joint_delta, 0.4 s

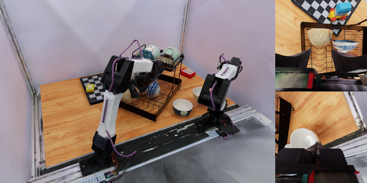R joints -59 38 32 -58 -26 -18, 126 -391 97, 58 -13 -81, -50 -84 -22, 5. L joints -58 112 89 -60 -48 -93, 296 20 117, 67 32 -67, 55 -82 17, 80. Camera -548 381 775, 74 -33 -58, -40 -92 0

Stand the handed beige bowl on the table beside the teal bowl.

R499493493532491501495 L506520505493497501501
